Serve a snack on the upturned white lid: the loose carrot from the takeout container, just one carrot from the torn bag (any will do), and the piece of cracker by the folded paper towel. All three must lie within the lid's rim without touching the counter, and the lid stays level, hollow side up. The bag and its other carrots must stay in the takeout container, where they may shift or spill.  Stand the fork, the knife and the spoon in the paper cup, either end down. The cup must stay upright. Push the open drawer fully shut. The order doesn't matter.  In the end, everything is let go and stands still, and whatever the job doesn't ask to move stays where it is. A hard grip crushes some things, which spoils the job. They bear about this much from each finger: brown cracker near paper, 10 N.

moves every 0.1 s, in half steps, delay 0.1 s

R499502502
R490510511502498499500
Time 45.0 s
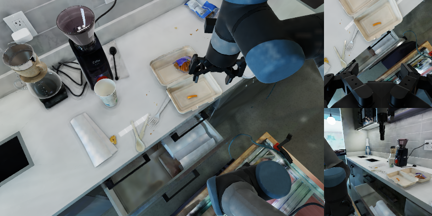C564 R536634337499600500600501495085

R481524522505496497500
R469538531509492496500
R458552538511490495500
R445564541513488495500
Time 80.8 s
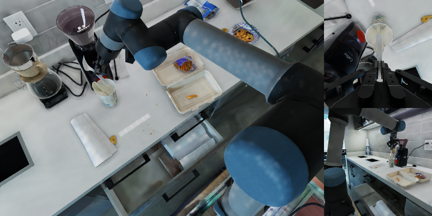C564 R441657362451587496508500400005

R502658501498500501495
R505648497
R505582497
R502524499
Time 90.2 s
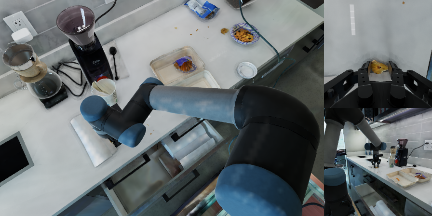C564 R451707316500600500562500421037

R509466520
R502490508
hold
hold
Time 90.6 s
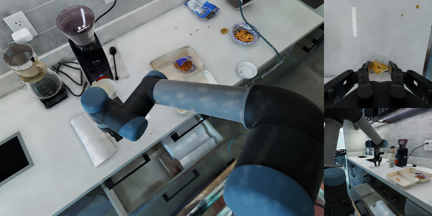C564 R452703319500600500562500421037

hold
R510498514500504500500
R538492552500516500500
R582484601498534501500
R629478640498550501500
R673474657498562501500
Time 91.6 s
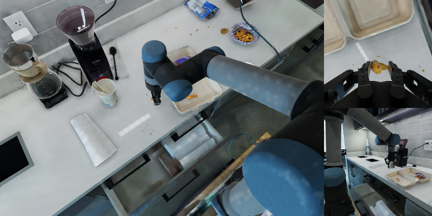C564 R504696362499600500503500400037

R713490554500568500500
R681496529500558500500
R637500512500546500500
R585500503498528501500
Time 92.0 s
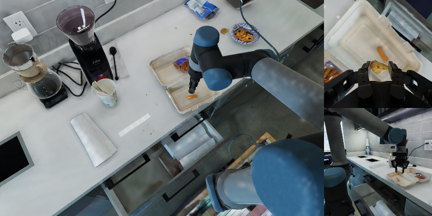C564 R539694370499600500465500406037

R537502499498512501500
R510502497
R501504496
R501504496
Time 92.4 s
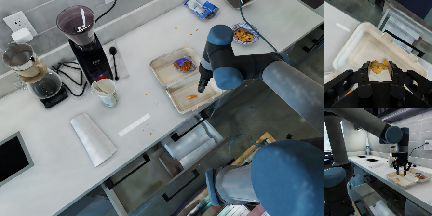C564 R543694370499600499460499408037

R499504496
R499504498
R499502498
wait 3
R522502519500502500500
R578504571500506500500
R660510630501512498500
R734516660501516498500
R774522648501518498500
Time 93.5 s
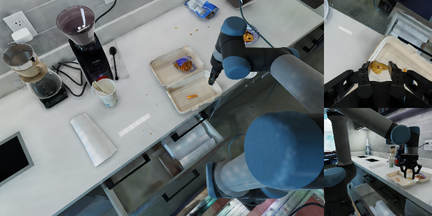C564 R567696388500600500455500411037

R681514585500512500500
R657514556502508499500
R612510533502506499500
R596508527
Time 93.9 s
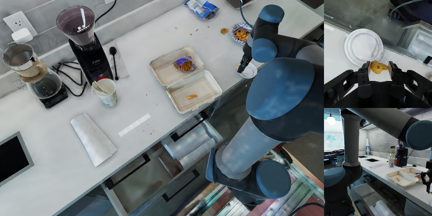C564 R601699402500600500448500414037

R525500508
R503496503
R501496504
R501496504
hold
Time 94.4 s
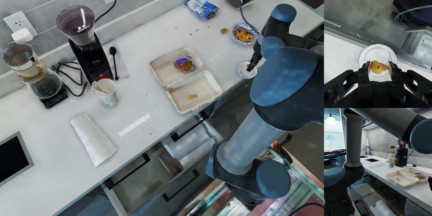C564 R604699402500600500448500415037

hold
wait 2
R502520501
R503556503
R503572503
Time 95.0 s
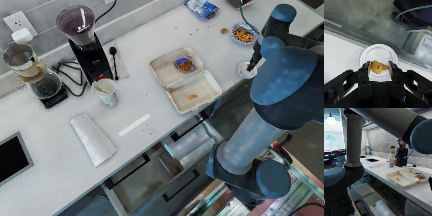C564 R605703403500600501448501415037

R502548499
R499516498
R499502496
R499502496
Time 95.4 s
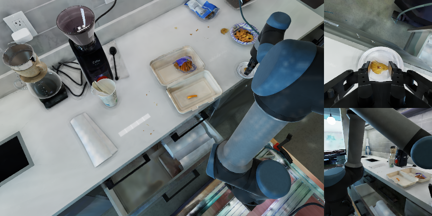C564 R605709403500600500448500415037

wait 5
R500500500499500498506
R500498500499500498506
R500486500501490496506
R501474502502482493500
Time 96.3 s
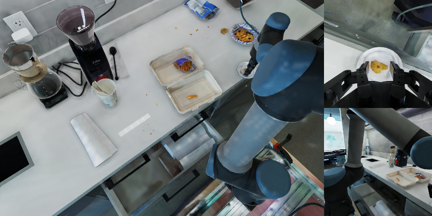C564 R605708403501600500449501414043

R501466502504476491500
R501476502504484493500
R499488502503492497500
hold
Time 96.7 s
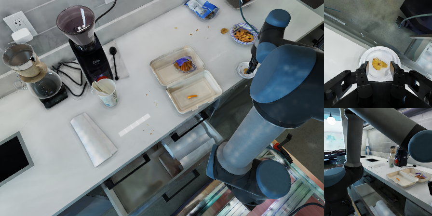C564 R605704403505600503458505409044

hold
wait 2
R494498502501494498500
R478494504504482493500
R456488505509462487500
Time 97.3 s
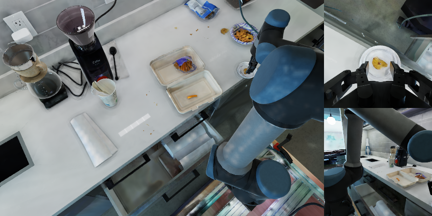C564 R604703403506600504462506408044

R431482504513444480500
R414474502516432475500
R400468497517424471500
R394464490519420468500
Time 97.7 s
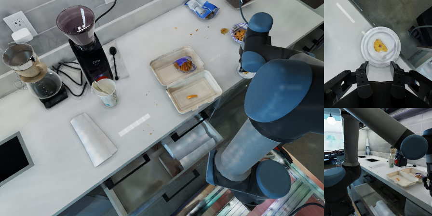C564 R589699404516597518503518402044

R392460483520418464500
R396458475520424464500
R406458473518432466500
R420464471515444471500
